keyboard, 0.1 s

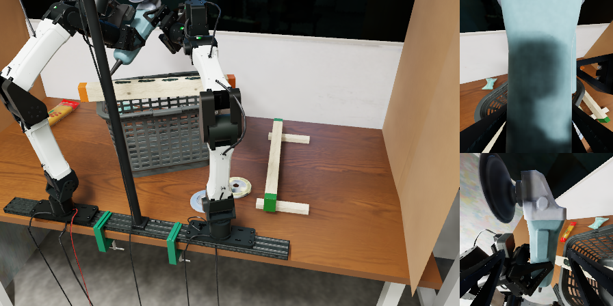R -225 330 1166, -81 -1 59, 32 83 46, 90. L -292 381 1170, 49 50 72, 85 -7 -52, 56. Camera 853, 0 56 83, 100 -1 0

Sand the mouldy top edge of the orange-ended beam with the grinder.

R> a12 f1 w9 x1 L> x40
